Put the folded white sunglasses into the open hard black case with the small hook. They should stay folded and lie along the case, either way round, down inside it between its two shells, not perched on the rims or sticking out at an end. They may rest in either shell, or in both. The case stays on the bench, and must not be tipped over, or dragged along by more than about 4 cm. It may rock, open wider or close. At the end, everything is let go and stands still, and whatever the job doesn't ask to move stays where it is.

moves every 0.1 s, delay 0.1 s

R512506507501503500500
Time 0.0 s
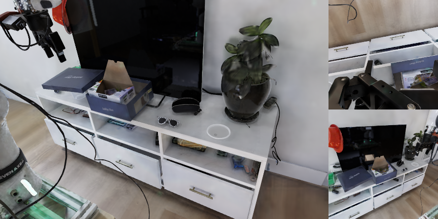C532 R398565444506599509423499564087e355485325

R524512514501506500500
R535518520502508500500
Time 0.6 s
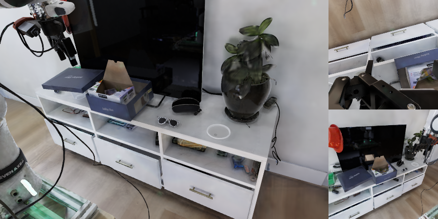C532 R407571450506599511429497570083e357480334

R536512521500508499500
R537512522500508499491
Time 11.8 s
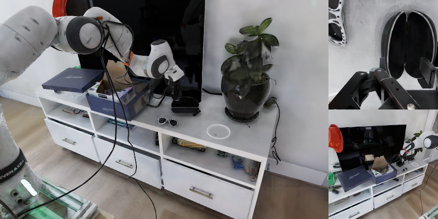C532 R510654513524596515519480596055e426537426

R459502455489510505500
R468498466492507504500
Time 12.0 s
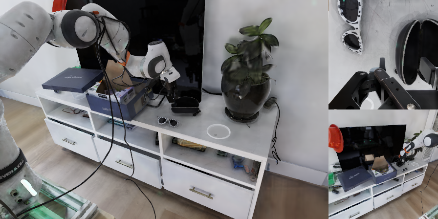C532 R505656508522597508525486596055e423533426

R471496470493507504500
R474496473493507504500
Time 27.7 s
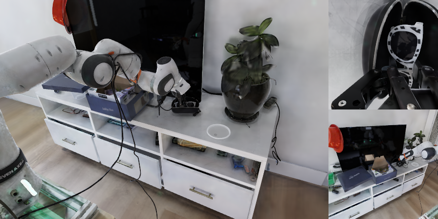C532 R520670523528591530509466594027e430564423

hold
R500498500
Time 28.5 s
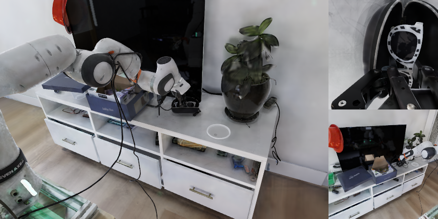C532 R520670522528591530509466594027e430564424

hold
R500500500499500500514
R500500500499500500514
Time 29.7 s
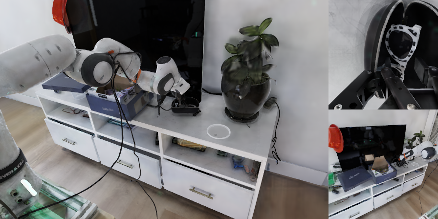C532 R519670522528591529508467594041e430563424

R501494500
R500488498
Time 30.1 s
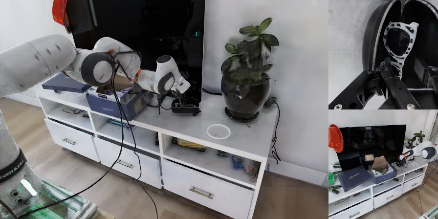C532 R520668523529591529508467594041e430562424

R490454484
R483444478
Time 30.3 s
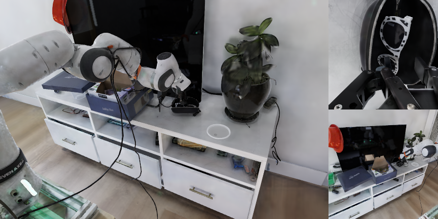C532 R521663522529591529508467594041e431557424

R476440473
R471439469
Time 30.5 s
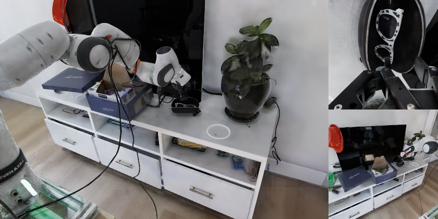C532 R521655521530591530509467594041e430548424

R473458473
R477477478
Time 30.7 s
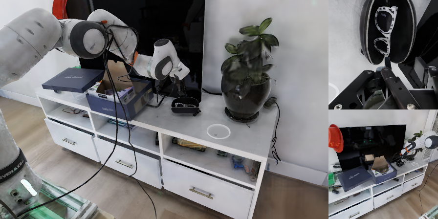C532 R519646519529591529509467594041e429538423

R483493484
R488502489
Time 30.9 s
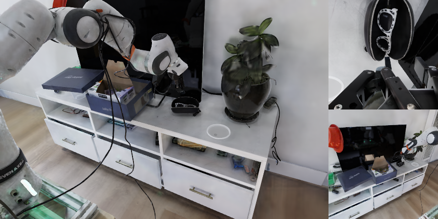C532 R516641516528592528509468594041e428531422

R492503493
R494503495
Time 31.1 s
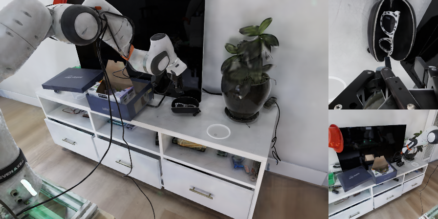C532 R515642515528592529509468594041e428529421

R497501497
hold
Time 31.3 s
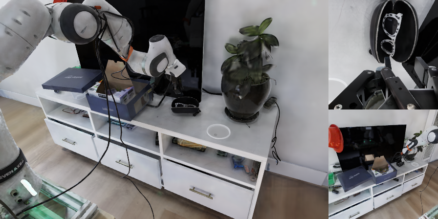C532 R514643514529591529509467594041e427528421

R501498501
R501498502
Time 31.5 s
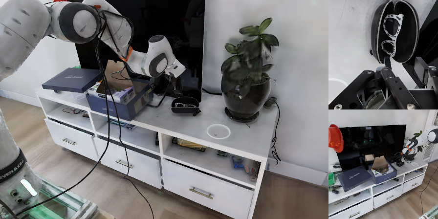C532 R513642514529591529509467594041e427527421

hold
hold
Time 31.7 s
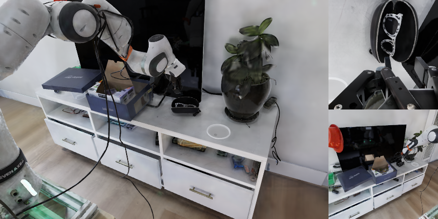C532 R514642514529591529508467594041e427527421

hold
hold
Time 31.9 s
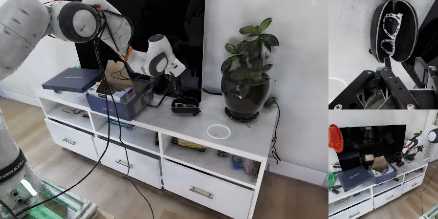C532 R514642514529591529508467594041e427527421

hold
hold
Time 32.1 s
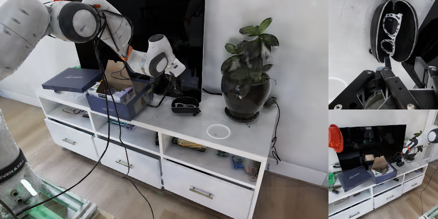C532 R514642514529591529508467594041e427527421

hold
hold
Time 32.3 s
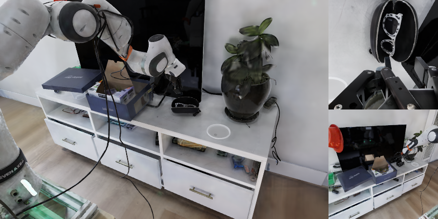C532 R514642514529591529508467594041e427527421

hold
hold
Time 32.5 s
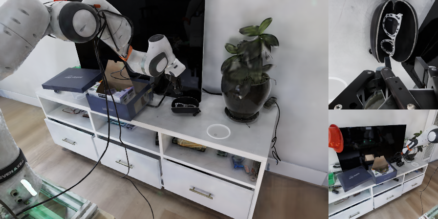C532 R514642514529591529508467594041e427527421

hold
hold
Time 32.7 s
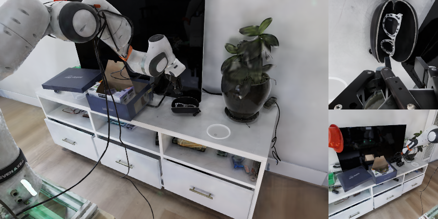C532 R514642514529591529508467594041e427527421

hold
hold
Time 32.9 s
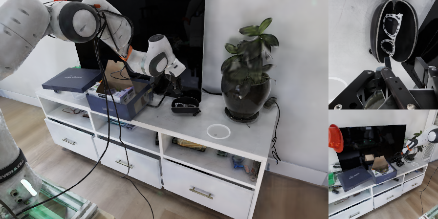C532 R514642514529591529508467594041e427527421

done
